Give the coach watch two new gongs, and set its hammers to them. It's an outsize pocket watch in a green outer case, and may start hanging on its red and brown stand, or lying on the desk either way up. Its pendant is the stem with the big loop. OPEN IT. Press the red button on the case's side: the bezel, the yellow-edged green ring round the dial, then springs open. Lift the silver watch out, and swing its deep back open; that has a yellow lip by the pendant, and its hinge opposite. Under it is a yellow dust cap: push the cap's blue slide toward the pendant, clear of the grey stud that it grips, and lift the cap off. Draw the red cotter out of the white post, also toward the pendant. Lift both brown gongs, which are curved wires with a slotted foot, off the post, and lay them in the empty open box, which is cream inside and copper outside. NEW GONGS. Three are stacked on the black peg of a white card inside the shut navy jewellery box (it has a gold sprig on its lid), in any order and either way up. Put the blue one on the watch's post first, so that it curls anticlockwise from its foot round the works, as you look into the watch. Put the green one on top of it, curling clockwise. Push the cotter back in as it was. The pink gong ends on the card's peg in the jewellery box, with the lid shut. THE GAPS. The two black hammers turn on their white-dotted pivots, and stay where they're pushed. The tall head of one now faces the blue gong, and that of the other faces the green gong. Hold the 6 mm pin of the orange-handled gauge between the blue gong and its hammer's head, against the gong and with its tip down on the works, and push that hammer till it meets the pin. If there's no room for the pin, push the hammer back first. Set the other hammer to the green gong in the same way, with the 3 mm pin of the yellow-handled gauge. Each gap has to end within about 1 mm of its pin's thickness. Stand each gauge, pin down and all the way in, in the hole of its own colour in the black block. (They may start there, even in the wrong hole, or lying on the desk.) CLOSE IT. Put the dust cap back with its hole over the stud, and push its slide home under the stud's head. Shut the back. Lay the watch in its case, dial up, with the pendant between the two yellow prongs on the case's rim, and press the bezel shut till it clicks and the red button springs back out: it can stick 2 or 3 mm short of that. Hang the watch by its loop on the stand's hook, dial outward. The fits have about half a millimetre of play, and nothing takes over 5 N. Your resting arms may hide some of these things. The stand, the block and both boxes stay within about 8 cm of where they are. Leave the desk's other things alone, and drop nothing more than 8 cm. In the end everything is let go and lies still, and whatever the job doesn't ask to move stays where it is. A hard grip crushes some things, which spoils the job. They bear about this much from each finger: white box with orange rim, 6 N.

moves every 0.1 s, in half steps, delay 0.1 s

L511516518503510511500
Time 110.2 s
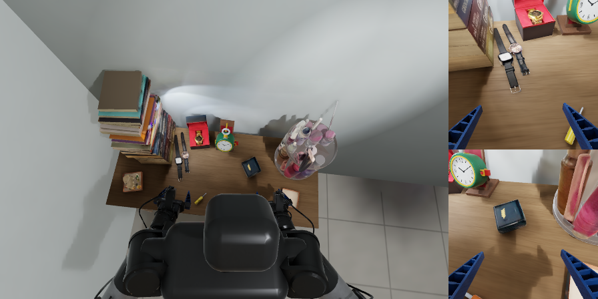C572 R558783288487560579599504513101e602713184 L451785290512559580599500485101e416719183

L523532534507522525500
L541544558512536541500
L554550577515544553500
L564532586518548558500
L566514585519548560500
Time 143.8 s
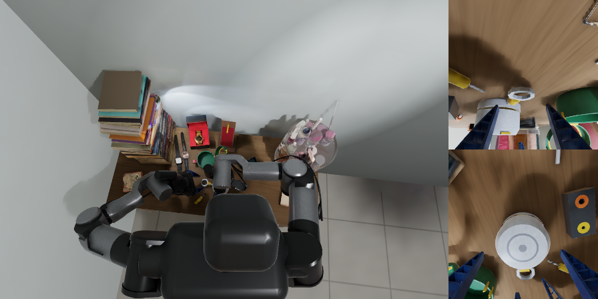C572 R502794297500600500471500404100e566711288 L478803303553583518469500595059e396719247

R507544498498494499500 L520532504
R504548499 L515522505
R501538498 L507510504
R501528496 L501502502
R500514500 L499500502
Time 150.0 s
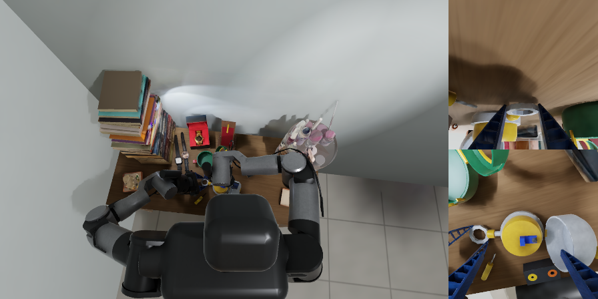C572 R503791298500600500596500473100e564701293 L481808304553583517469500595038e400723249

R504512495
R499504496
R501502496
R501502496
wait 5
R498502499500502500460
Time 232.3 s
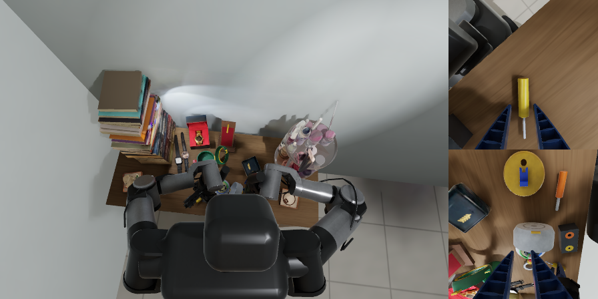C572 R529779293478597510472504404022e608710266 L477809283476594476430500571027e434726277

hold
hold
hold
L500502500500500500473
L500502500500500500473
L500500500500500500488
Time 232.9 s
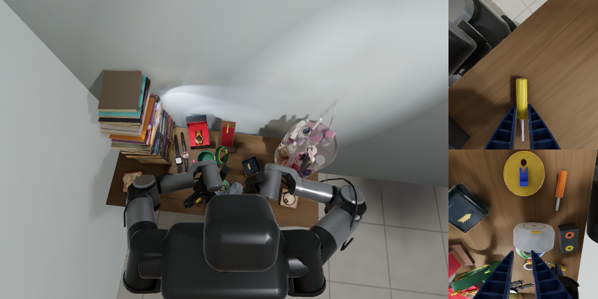C572 R529779293478597510472504404022e608710266 L476809283476594476430500571012e434725277

L500500500500500500489e499488510
L500500500500500500489e499488510
L500500500500500500489
hold
hold
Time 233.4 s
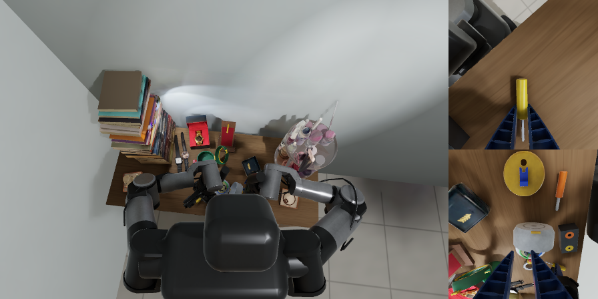C572 R529779293478597510472504404022e607709267 L476809283476594476429500571012e433724278

R491488508505486497505 L500478500
R485476514509470497505 L500456500
R473460521512450493500 L495454496497486489490
R465452527517438491500 L489464488494472477490e422462495
R451446531519432493500 L476474482489454467490e388460468
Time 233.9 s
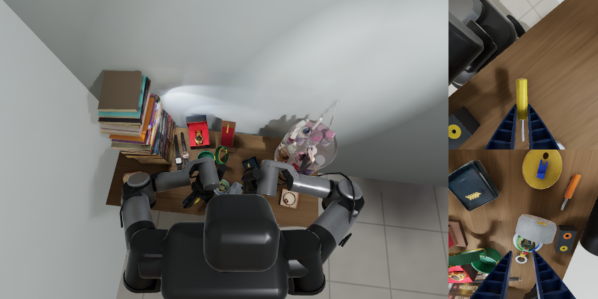C572 R524771297478597512507514401026e603706273 L476802281486595471423508563012e424721275

R448450526518428495500 L472474481487444460490
R443456522520428498500e457484539 L470472482483436459490
R441460515517428499500e456490535 L473468485481436461490
R434466509516430501500 L476462497477436466490
R431472508518430503500 L478458504473436467490
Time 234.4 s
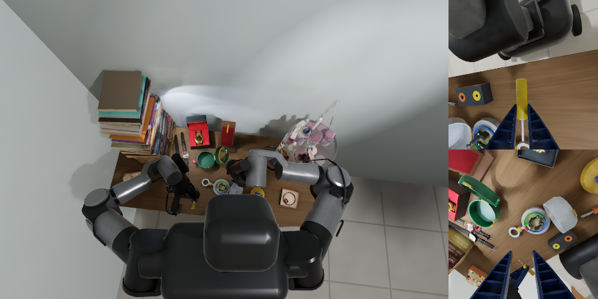C572 R509760301472595511567528432026e593702283 L470793278538585463411545511012e399713259

R425482498519428508500 L482456518473434467490
R422488495518430510500 L482454524470434468490
R421498486517432512500 L488450534468436467490
R415506483520432517500 L491448543466438467490
R422514480518440516500e465532500 L495448557466440467490
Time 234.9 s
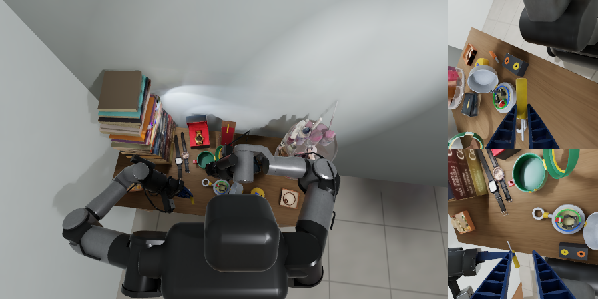C572 R487757299456589504589545495026e582702288 L467780285579557478441563450012e391711245

R431518481516450515500e465534498 L499448566464440466490
R449516482510466514500 L505452566469448465490
R469514486506478508500 L507460565473456467490
R487510494501490502500 L507472552480470475490
R497506497 L505480537488480484490
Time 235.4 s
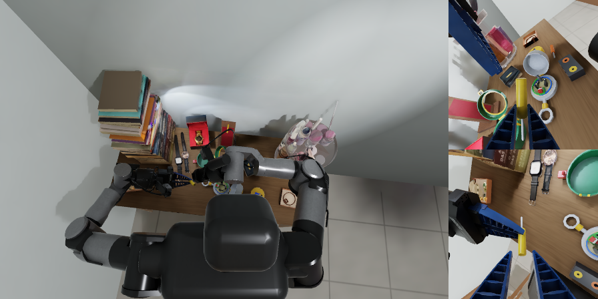C572 R475759296446584498581552526026e577707288 L468769300596529504487555417012e392715240

R502504499 L502488520494490492490
R502504499 L500496506
R502504499 L501496504
R502504499 L501496502
R502504499 L501496502
L501496502
L501496502
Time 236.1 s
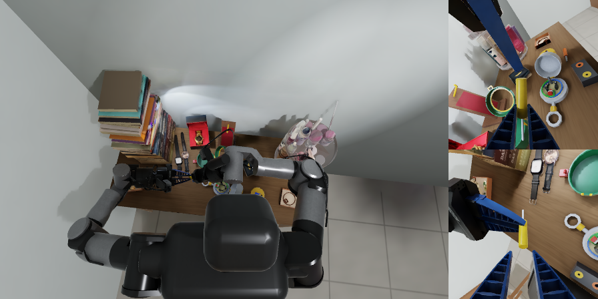C572 R475760296447584498581552526026e575707288 L468768302596526508492553416012e393717240

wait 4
R490512512
R479524521497498497500
R478524518
R481514513
R487510509
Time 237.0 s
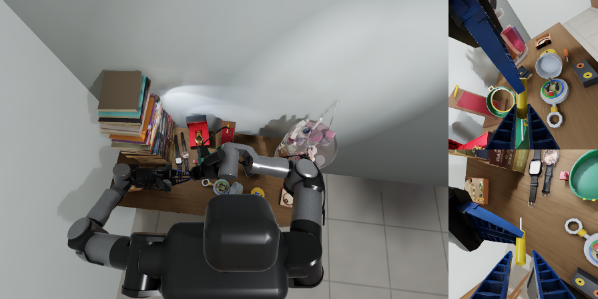C572 R472765299448585496582551525026e572708289 L468768302596526508493553416012e393716240

R489506507
R494502505
hold
hold
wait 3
R499500502500500500473
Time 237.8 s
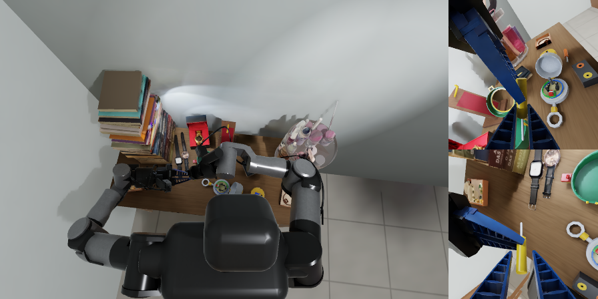C572 R471766300448585496582551525026e570709289 L468768302596526508493553416012e393716240

R500500500500500500473
R500500500500500500487
R500500500500500500488
R500500500500500500488
R500500500500500500488
L500500500500500500515
L500500500500500500515
L480496498500500500511
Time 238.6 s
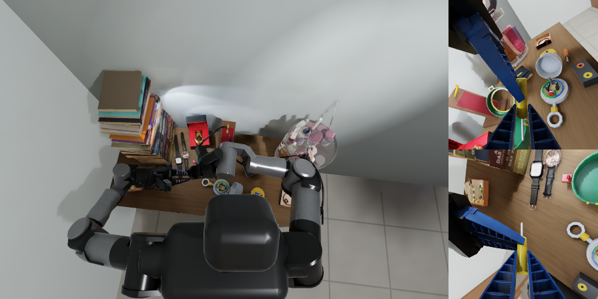C572 R471766300448585496582551525012e571708289 L468768303596526508493553416024e393716239

L459490496
R521484494493514496490 L471504487513506506500
R541468488488526490490 L497516476526514510500
R567446485481544486490 L528532463543524515500
R585434476474558482490 L546542460557532519500
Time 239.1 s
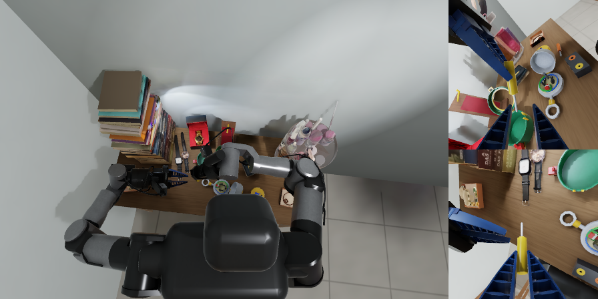C572 R479760297454588497588547502012e575706289 L466770298595532504480568430025e392716238

R590442479474564484490 L553542462559538518500
R585454482476566484490 L551540470562540517500
R582478485477570487490 L550536480564540515500
R572494489480570490490e547508477 L548532485562542515500
R564520495481572494490e545524468 L544530493562544515500
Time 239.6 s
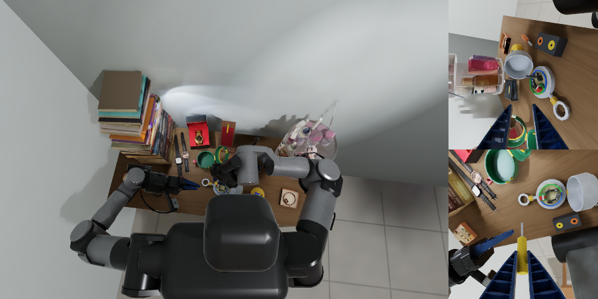C572 R501751292466594502573527438012e587701286 L478780292587548493451587491025e395720239

R552534499482574499490 L542530498562546515500
R541556504480574504490 L541528504560548514500
R530568511481574509490 L539526510559548514500
R514586517479572514490 L537524516557550513500
R499598523478570518490 L537524517557552513500e523504549
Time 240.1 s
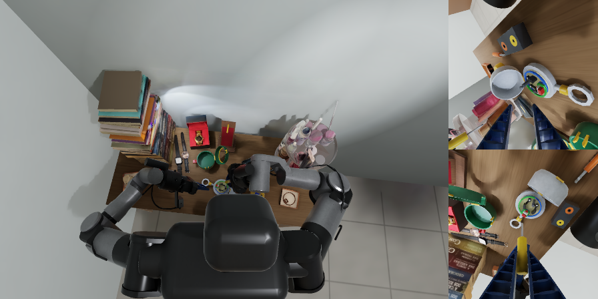C572 R509765297464593510514516402012e596711276 L488788293575565489452565558025e400723247

R486598525477562522490 L533524521555556513500
R475590528480554523490 L531524522552558514500
R477566522486538519490 L529524530550558515500
R481544513490524514490e486542464 L528522532550558515500
R491520510496512507490e490524478 L524520530542554513500
